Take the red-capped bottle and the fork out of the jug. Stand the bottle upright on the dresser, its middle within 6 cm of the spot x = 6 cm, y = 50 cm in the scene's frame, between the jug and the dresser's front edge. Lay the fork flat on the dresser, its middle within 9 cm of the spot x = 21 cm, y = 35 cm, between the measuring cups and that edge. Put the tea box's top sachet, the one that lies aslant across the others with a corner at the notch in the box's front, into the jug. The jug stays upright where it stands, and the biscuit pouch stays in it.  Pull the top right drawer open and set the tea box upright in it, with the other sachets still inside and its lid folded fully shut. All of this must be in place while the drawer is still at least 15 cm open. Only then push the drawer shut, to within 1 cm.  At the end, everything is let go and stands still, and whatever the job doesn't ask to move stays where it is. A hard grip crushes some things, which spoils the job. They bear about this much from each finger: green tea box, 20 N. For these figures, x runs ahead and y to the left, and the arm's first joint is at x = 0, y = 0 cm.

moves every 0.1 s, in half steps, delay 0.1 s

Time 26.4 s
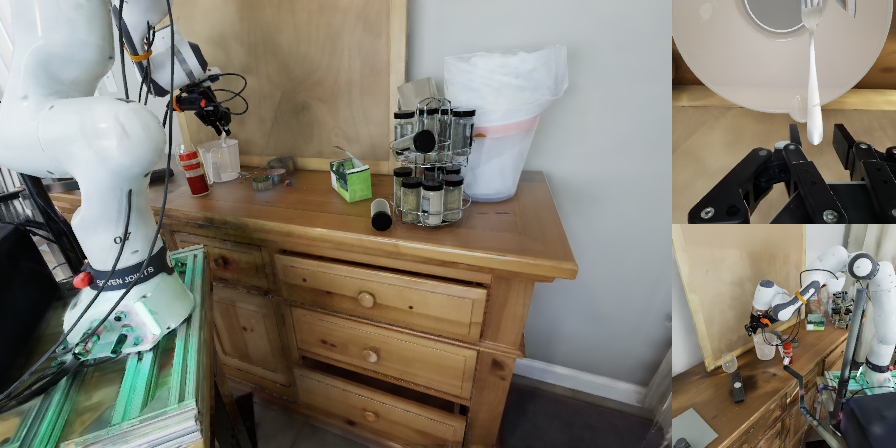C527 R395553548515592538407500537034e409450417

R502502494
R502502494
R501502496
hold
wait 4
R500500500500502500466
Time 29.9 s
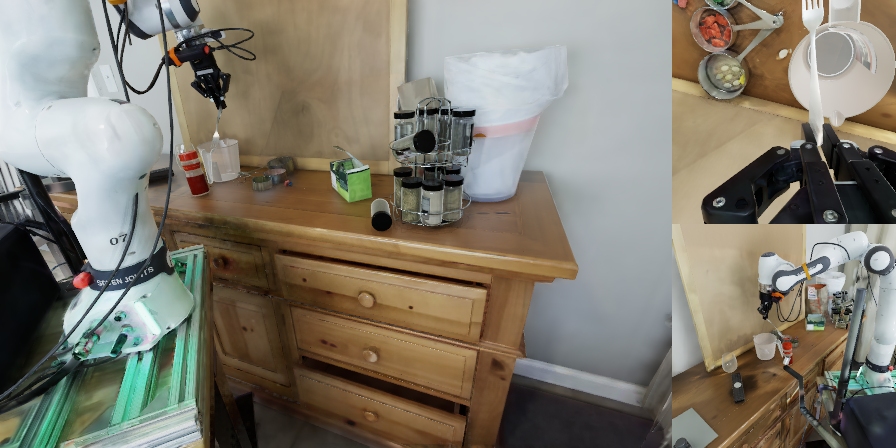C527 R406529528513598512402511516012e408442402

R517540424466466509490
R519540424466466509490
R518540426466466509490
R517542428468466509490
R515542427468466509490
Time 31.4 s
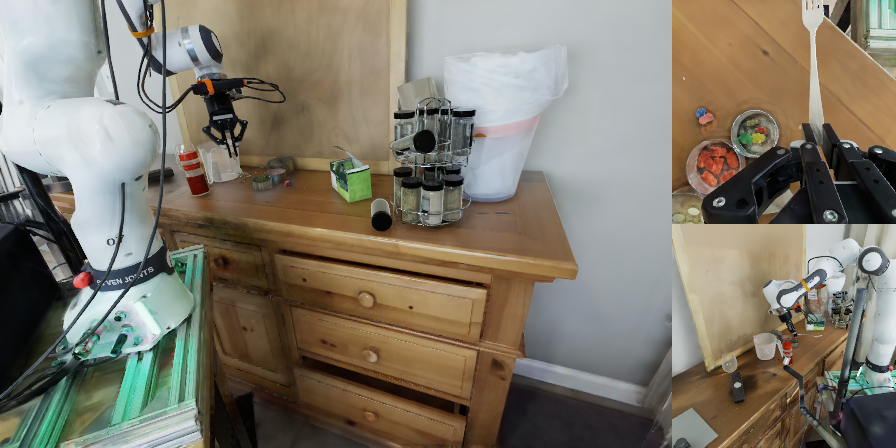C527 R421559486519589459407503463012e412444407

R503566490502492507490
R499564496504494507490
R498560501504496507490
R499560504505496506490
R498548508505496506490
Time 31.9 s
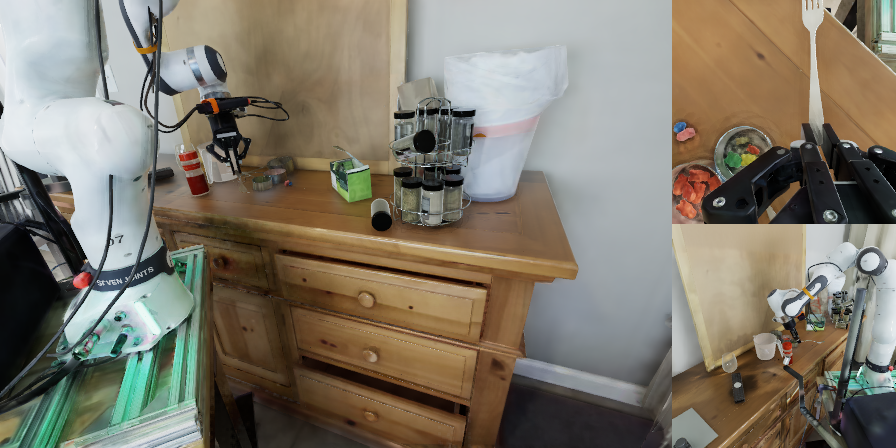C527 R422569481519589458408501461012e413445408

R497546510505498506490
R497542511505498506490
R498540514505500506490
R498538514505500504490
R497536516505500504490
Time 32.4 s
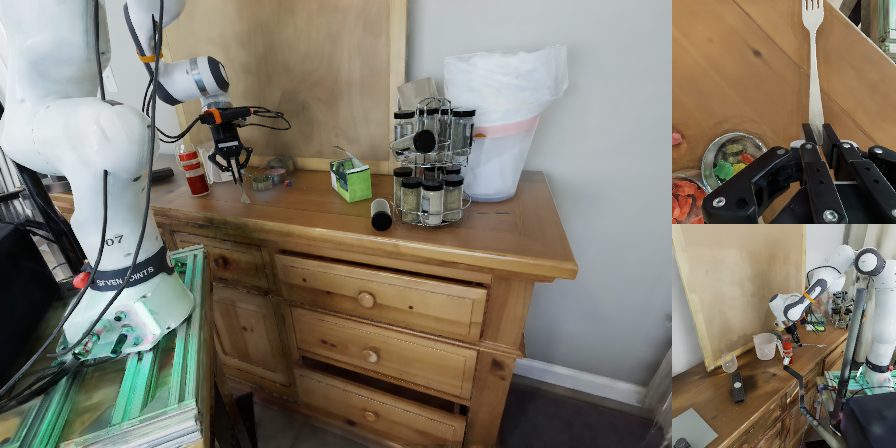C527 R422576479519589458408501460012e414446409

R495534515505500504490
R495534515505500506490
R495532515505498506490
R497528516505498506490
R497522518505500504490
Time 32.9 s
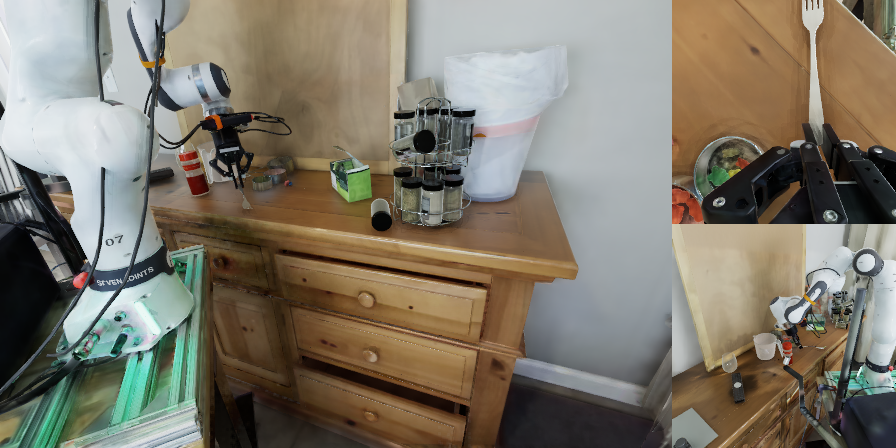C527 R423579478519589458408501460012e415447411

R494518519505500504490
R494516519505500504490
R494514519505500506490
R494514519505498506490
R495512515
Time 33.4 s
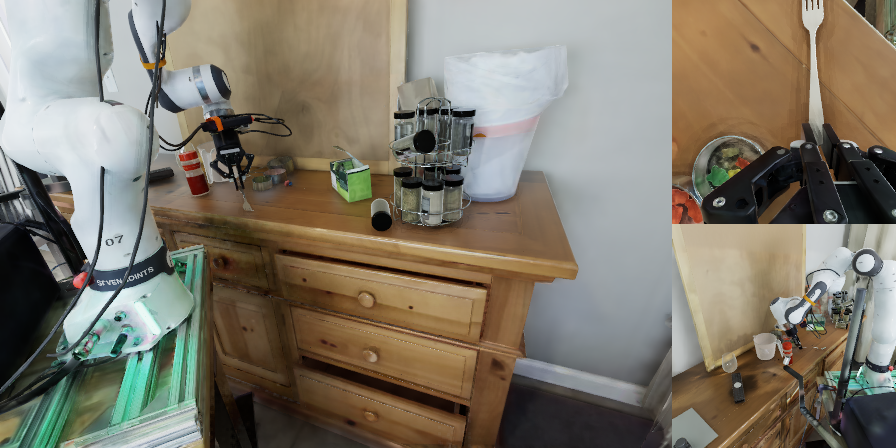C527 R423581479519589459408501460012e415447411

R497510511
R495506509
R495502509
R496500507
R498500508
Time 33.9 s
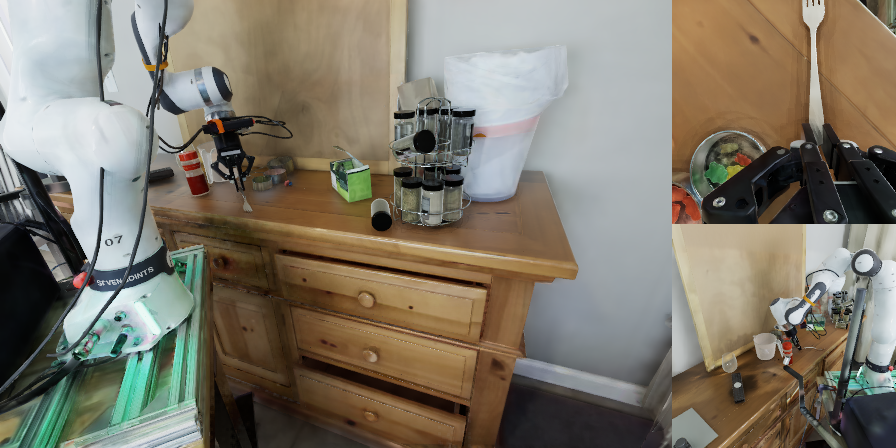C527 R422582480518590460408501460012e416447412

R501498504
hold
hold
hold
hold
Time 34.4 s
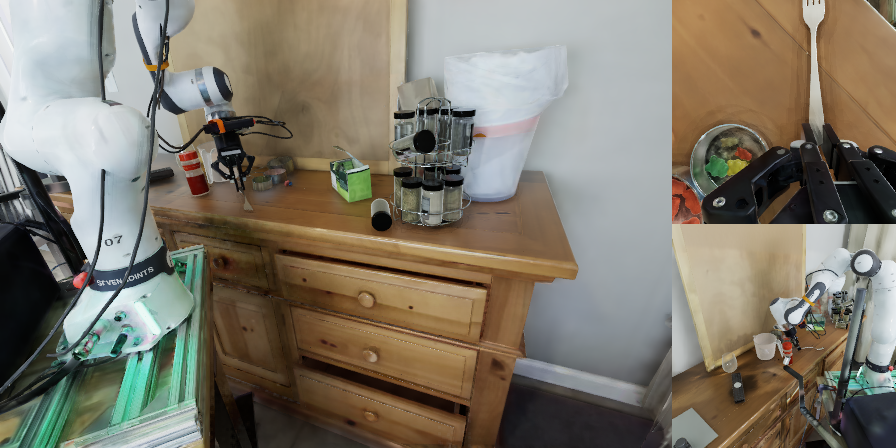C527 R422582481517590461409500459012e416448412

hold
hold
R499498498498502499522
R499498498498502499522
R499498498498502499522
R499498498498502499514
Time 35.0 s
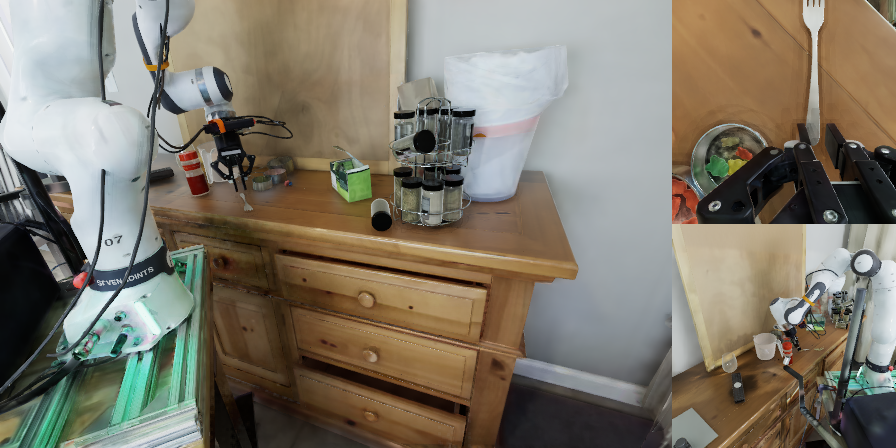C527 R422582481517590461409500459025e416448412

R499498498498502499505
hold
hold
hold
hold
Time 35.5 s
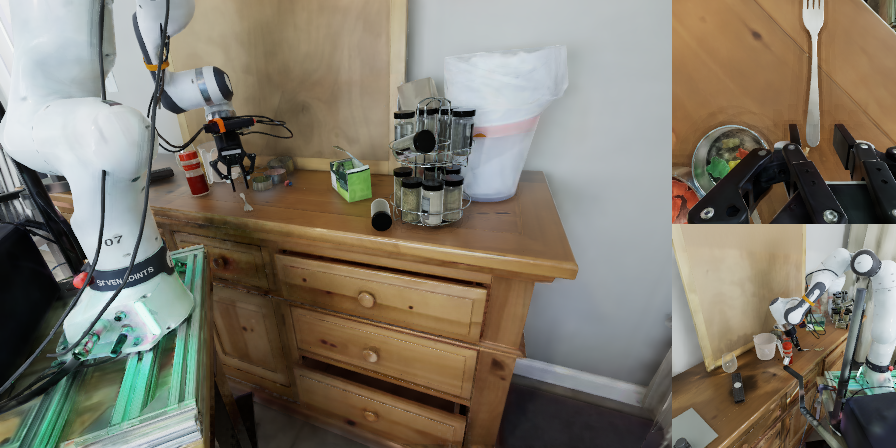C527 R422582481517590460409500460035e416448412

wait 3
R508456494
R520412489502502499500
R542400485512506487466
R561402479521508477466
R578424469526510470468
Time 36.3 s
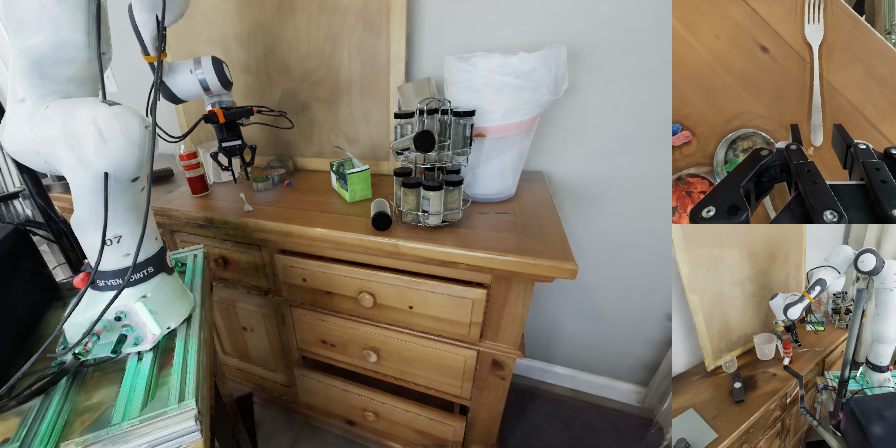C527 R425574482518590461407503463028e415446408

R590446456527512466478
R599464455529512465487
R601472457532512464500
R600474459532512464500
R596472460532512464500
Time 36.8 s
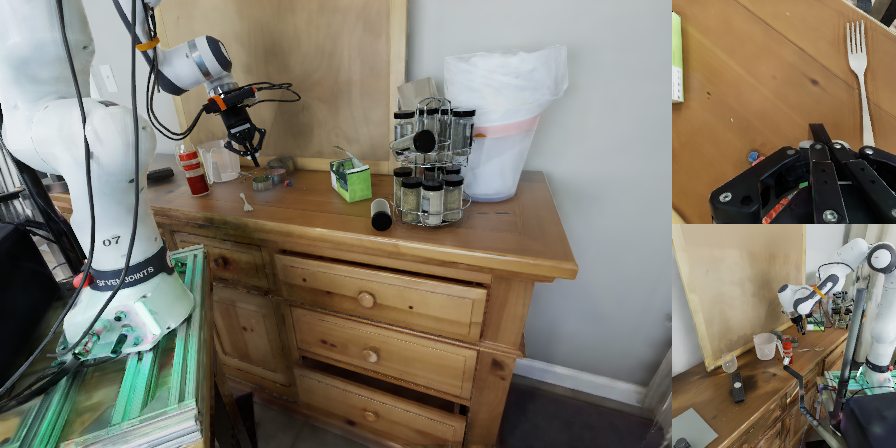C527 R441564478533590471407526474000e411440396

R593470461531512466500
R593470463531512466500
R593470463531512466500
R591472462531510466500
R582474464530508469500
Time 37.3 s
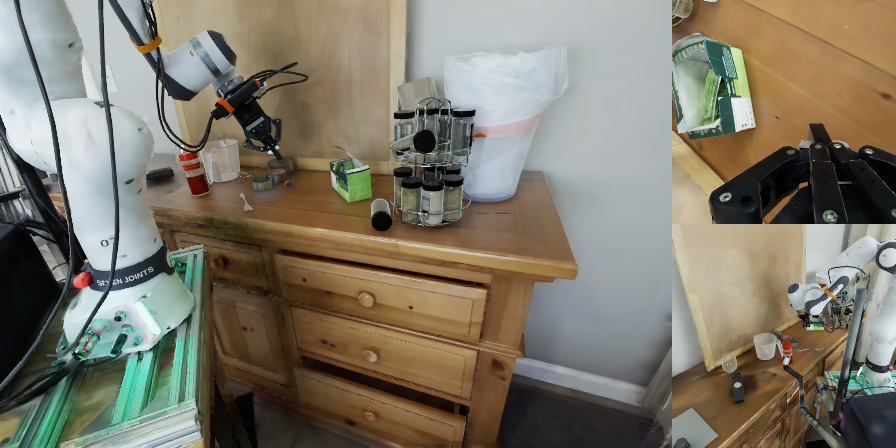C527 R459558474551584481414550490000e409438387

R570478467527508473500
R557480471523506478500
R534488477517502486500
R527490481514500488500
R524492482514498489500
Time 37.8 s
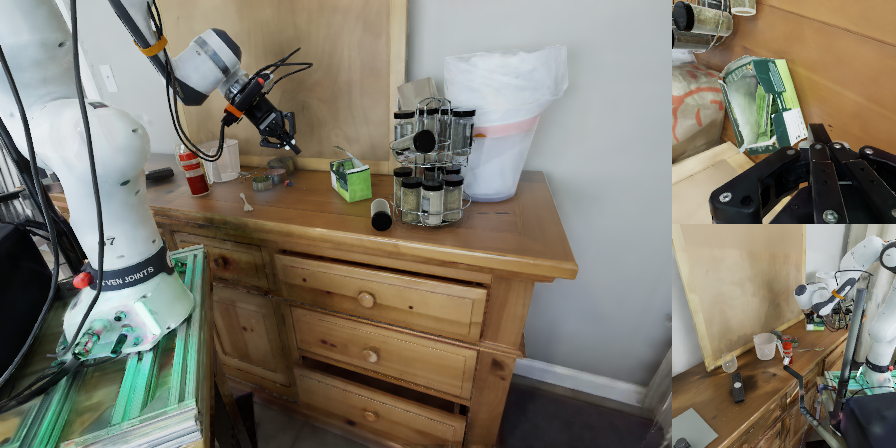C527 R472554470562577486422563503000e408437383

R524494482512498489500
R522496482511496491500
R518496482511496493500
R515498484510496495500
R515496484508496494500
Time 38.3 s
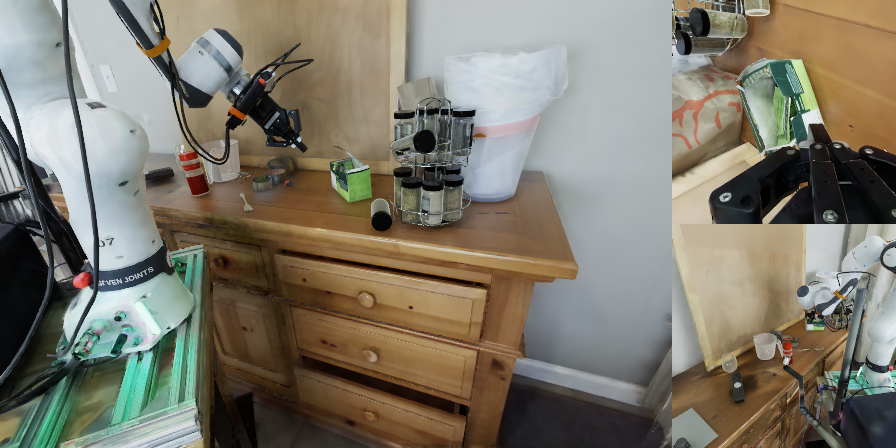C527 R476553469567574488427567508000e407437382

R515496484508496494500
R508500486507496496500
R504502487507494498500
R499504489504494499500
R497504489504494499500
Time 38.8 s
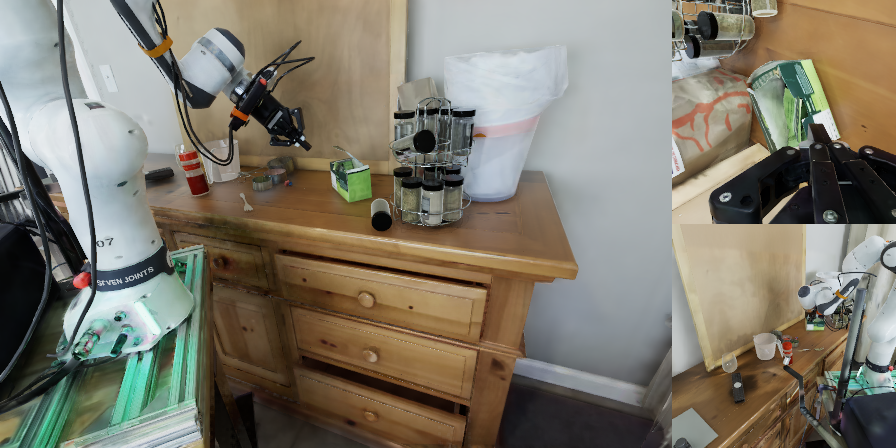C527 R479552468568572489429569511000e407437381

R497504489504494499500
R497504489504492499500
R497502489502494499500
R499500489
R499498496
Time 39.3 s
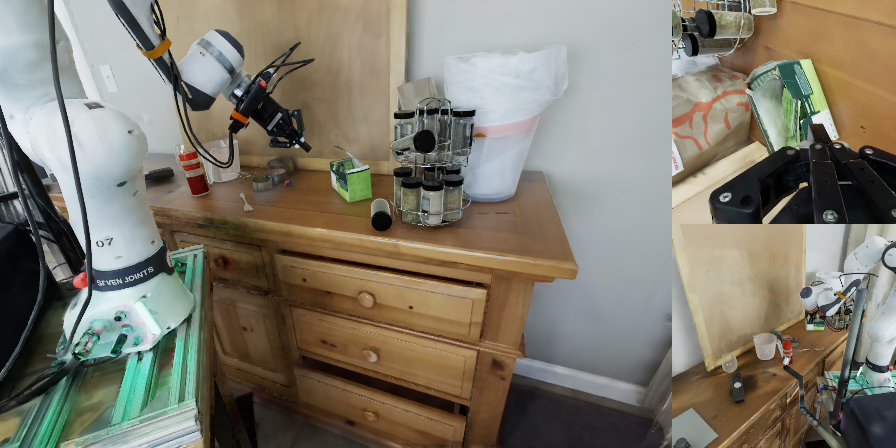C527 R479552467569572492429570511000e406436380

hold
hold
hold
hold
hold
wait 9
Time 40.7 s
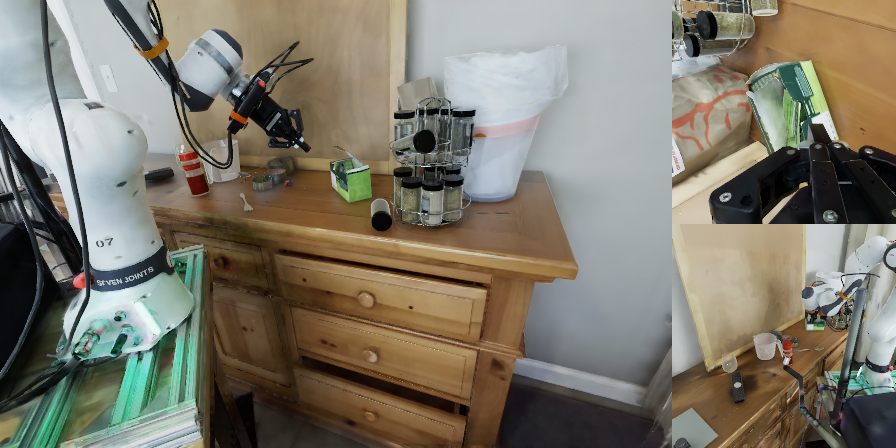C527 R478552466569572492429570510000e406436379

hold
hold
hold
hold
hold
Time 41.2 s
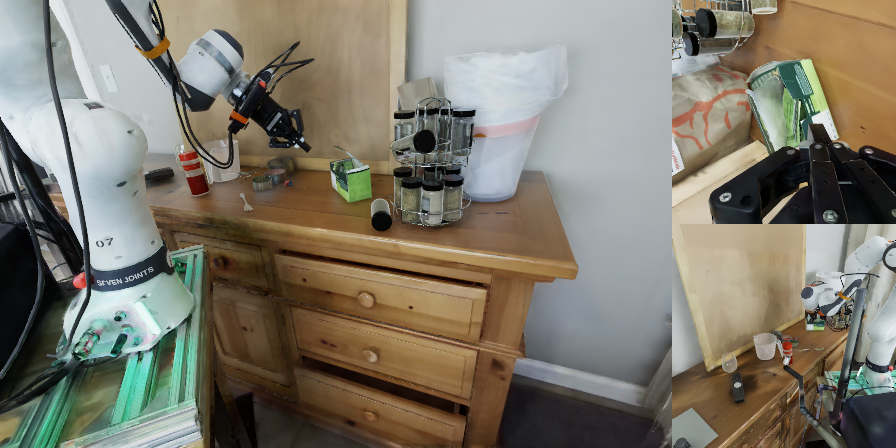C527 R479552467569572492429570510000e406436379

hold
R525510493
R550522486500498500500
R571534486
R580542491
R580542505
R579538522
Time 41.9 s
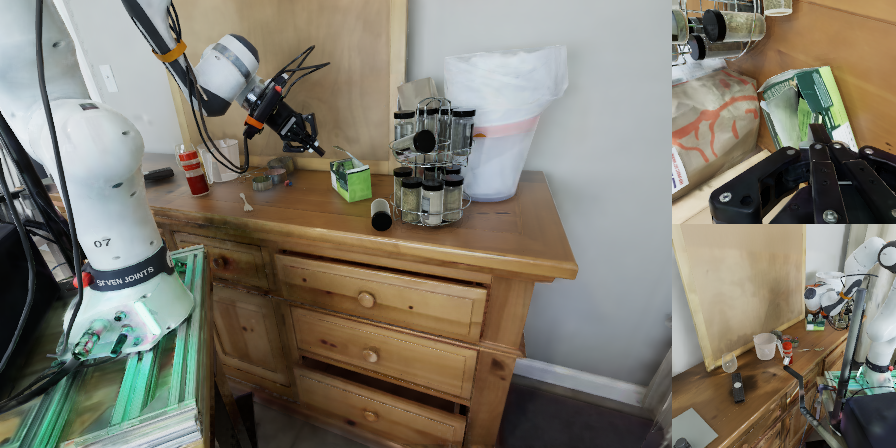C527 R490556464570571492430571510000e410437382

R553526526
R529518523
R518490522
R521464521
R533448522
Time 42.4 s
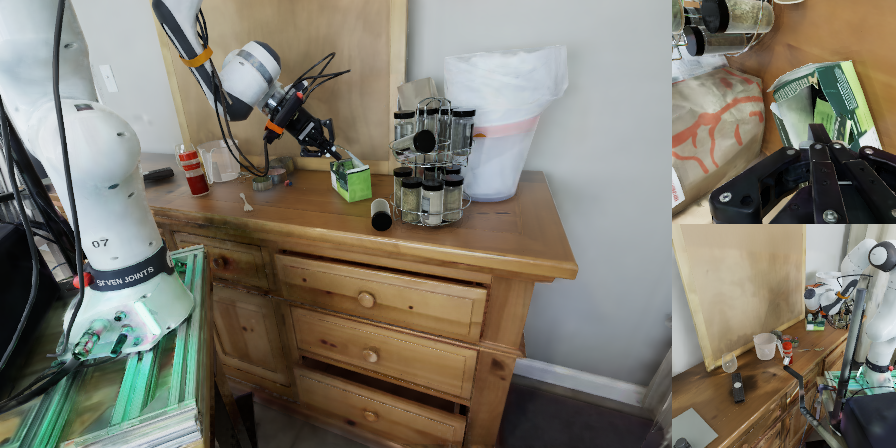C527 R499559467570571492429570510000e417438388

R540442518
R508468509
R473496498498496506500
R446518492498496506500
R434526489498496506500
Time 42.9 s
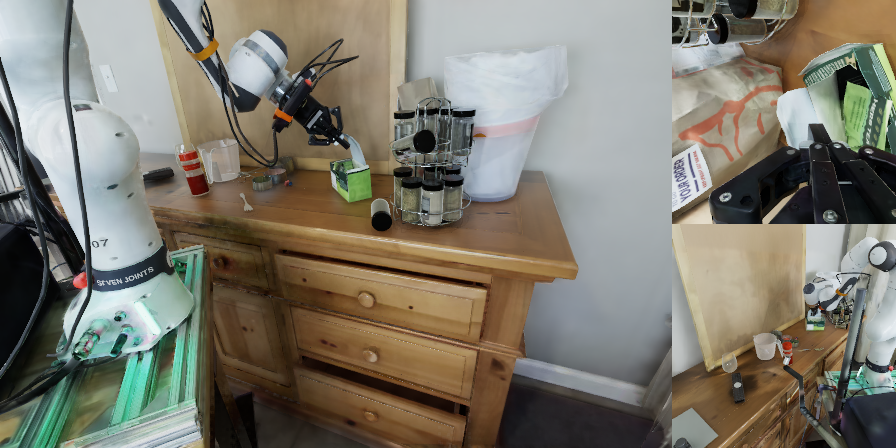C527 R505553470571570493430571511000e417438388

R434526489
R447516488
R455510489499500502540
R460506488499500502540
R462506487500500500538
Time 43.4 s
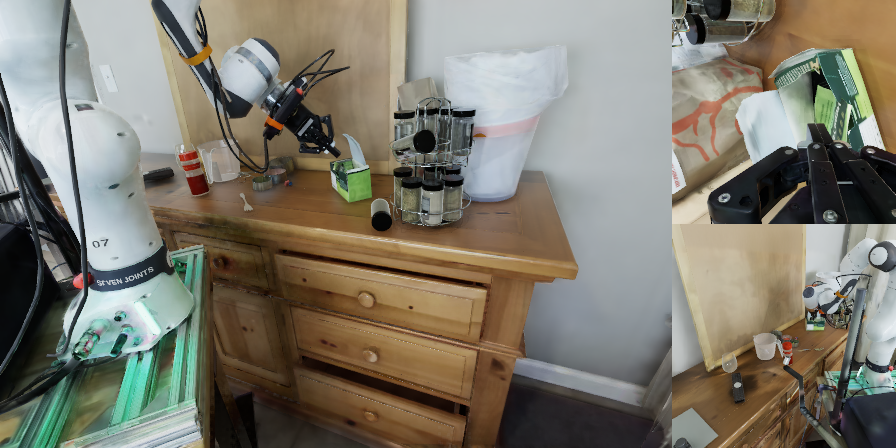C527 R498558469569572493429570509003e417438388

R460506486500502500529
R462504487500502500520
R462502487500500500511
R465502485
R471498485
